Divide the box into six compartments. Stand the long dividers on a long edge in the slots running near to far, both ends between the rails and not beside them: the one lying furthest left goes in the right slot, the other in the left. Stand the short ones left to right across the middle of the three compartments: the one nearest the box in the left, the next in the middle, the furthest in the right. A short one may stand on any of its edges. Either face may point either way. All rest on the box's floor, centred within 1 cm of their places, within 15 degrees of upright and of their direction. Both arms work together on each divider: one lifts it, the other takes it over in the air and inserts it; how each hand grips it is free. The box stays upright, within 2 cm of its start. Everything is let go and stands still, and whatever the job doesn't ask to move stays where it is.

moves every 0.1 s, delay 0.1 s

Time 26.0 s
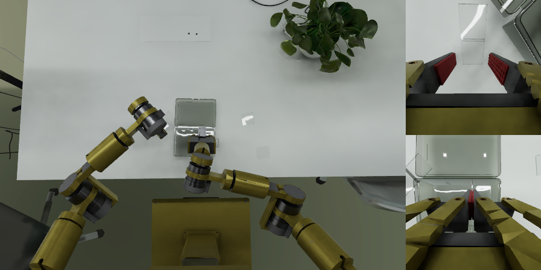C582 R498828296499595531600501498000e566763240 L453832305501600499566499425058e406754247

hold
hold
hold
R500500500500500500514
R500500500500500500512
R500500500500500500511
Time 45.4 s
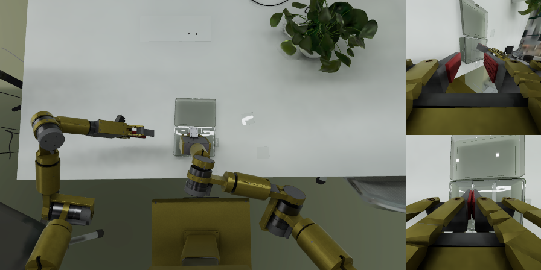C582 R486823296485593534599517499001e566764240 L452799293571571501571429502041e382778230

hold
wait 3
R499503500499500499500
R499505500
R500505500
R500506500
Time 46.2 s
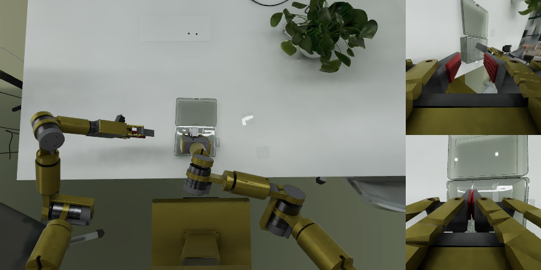C582 R486825297486593533599515499001e566764240 L452799293571571501571429502041e382778230

R500504500
hold
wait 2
R500500500500501499514
R500500500500501499512
R500500500500500500511
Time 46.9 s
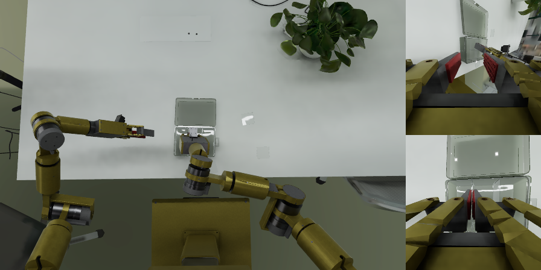C582 R486826296487593533599515498006e565764240 L452799293571571501571429502041e382778230

hold
hold
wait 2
R500500500500500500509
R500500500500500500509
R500500500500500500507
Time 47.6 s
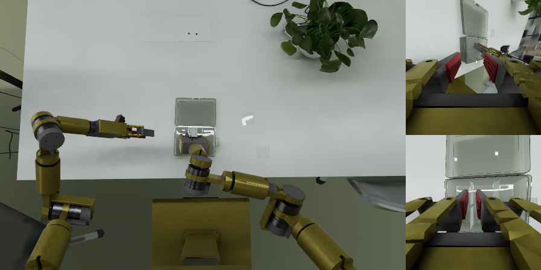C582 R486826296487593533599515498016e565764240 L452799293571571501571429502041e382778230

hold
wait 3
R501491497
R502483494
R506467495500500500512 L508497498502501499500
R510454495500500500512 L515495497503501499500
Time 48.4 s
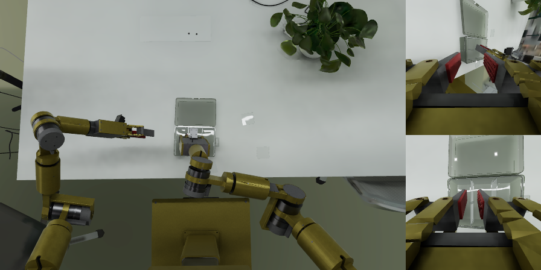C582 R487821294487594533599514498021e566763241 L452798293571571502570429502041e383778230

R518475479494493497521 L530491494505501499492
R527501462487487493515 L543486492508502498492
R532518453484485490522 L554483490510504497488
R533526448483484489514 L558482489510504496495
R527531458487487492515 L555483489509503496491
